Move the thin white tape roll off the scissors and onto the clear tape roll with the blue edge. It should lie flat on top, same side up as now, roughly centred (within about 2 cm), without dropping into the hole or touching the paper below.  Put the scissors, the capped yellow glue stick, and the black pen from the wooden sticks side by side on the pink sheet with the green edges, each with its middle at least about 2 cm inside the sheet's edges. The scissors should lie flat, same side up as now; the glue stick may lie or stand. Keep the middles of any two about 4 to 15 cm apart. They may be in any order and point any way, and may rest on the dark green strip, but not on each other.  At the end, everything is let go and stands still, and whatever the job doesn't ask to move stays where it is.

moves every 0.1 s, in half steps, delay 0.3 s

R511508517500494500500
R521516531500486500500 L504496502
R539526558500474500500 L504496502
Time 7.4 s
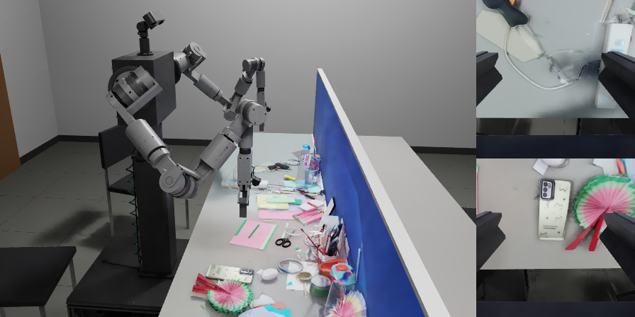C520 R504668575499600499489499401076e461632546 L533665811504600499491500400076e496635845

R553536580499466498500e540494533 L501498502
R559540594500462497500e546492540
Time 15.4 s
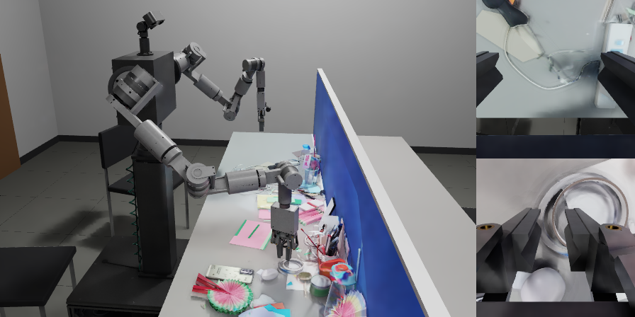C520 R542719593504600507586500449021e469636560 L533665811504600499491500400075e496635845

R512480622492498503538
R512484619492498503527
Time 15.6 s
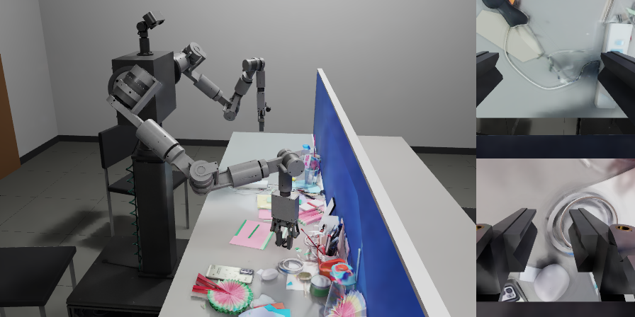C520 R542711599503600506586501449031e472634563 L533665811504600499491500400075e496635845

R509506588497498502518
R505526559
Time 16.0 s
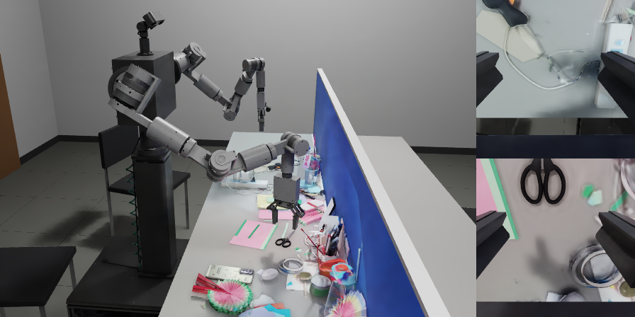C520 R545707623500600502587501450072e482632582 L533665811504600499491500400075e496635845

R500520500
R498506501e496506511
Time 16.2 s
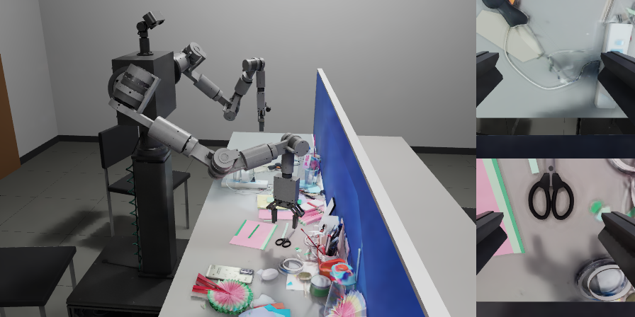C520 R545711628499600501587501450073e483632587 L533665811504600499491500400075e496635845

Re497504510
hold
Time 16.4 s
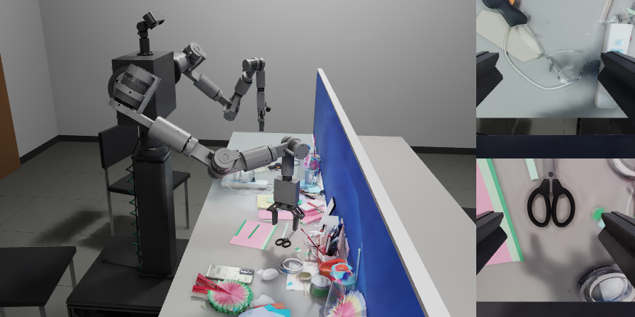C520 R545713628500600501586501449073e483633588 L533665811504600499491500400075e496635845

hold
hold
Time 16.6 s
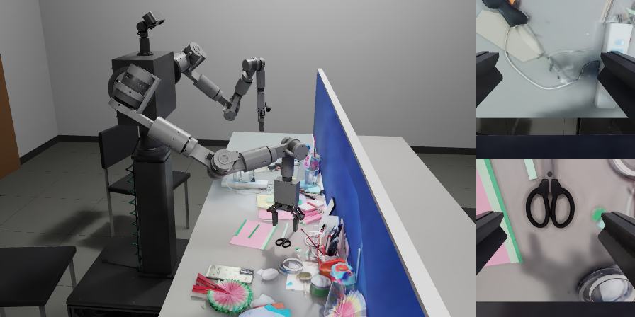C520 R546714629500600501586501450073e482633589 L533665811504600499491500400075e496635845

R497516500
R494532499
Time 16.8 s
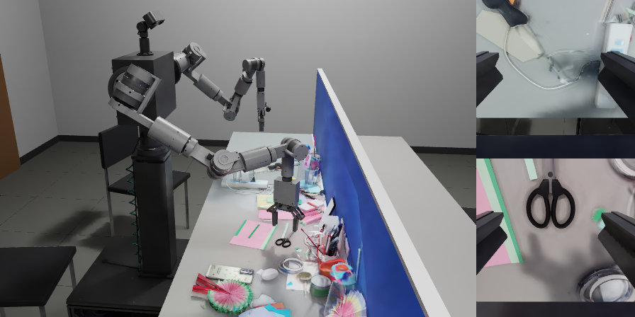C520 R546714629500600501586501450073e482633589 L533665811504600499491500400075e496635845

R494548499
R494560499
R496552501
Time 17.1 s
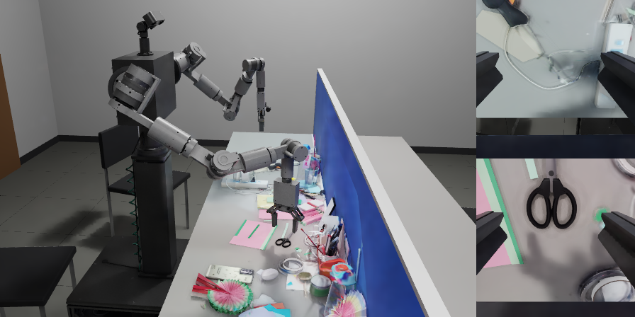C520 R545716629500600502586501449073e481634589 L533665811504600499491500400075e496635845

R498540501
R500528500
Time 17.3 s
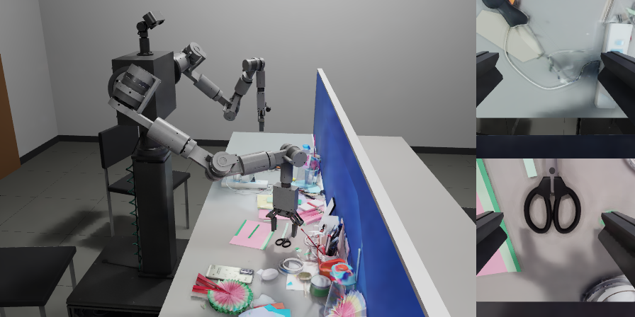C520 R545722628500600502586501449073e480635590 L533665811504600499491500400075e496635845

R500520500
R498510501498500501460
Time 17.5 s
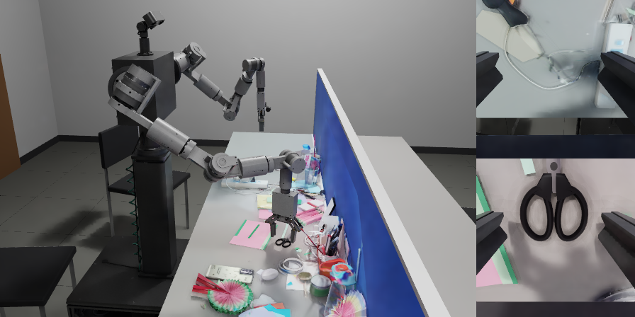C520 R544727629500600502586501449073e479637591 L533665811504600499491500400075e496635845

R498502501498500501460
R500500500500500500460
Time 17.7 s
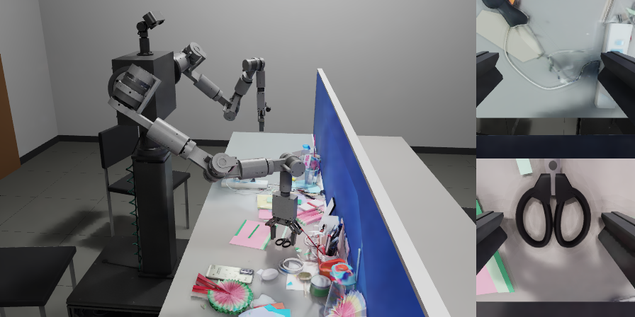C520 R544730629500600502586501449073e479637591 L533665811504600499491500400075e496635845

R500500500500500500460
R500500500500500500460
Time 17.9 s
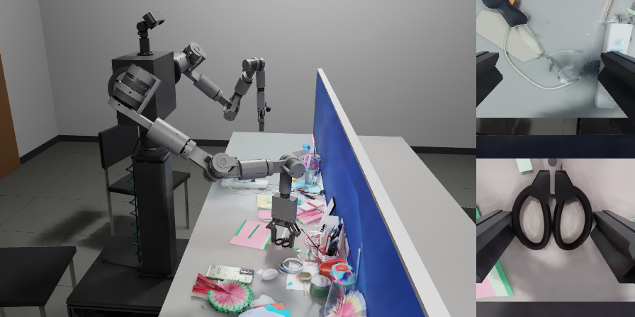C520 R544731629499600501586501449062e479637592 L533665811504600499491500400075e496635845

R500500500500500500460
hold
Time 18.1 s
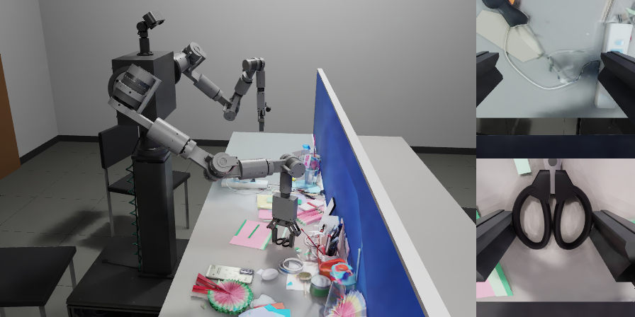C520 R544731629499600501586501449061e479637592 L533665811504600499491500400075e496635845

hold
hold
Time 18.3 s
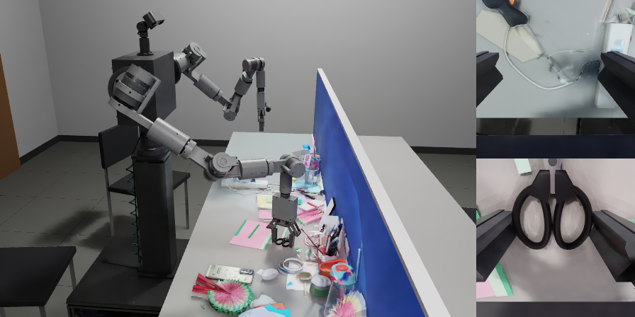C520 R544731629499600501586501449061e479637592 L533665811504600499491500400075e496635845

hold
R500478500
R500456500
R480440500500488500490
R463428501500476500490
R446446501500456500490
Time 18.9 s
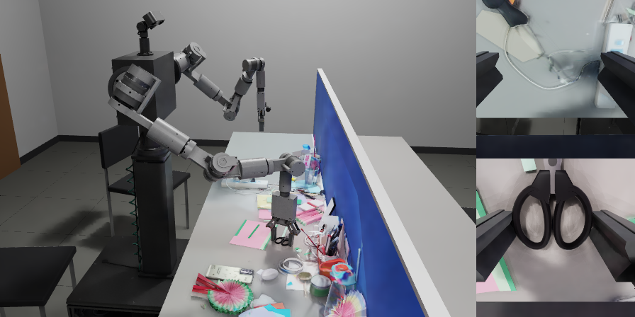C520 R543728628499600500587501450061e479637591 L533665811504600499491500400075e496635845

R433468501499440498490
R424480500500436500490
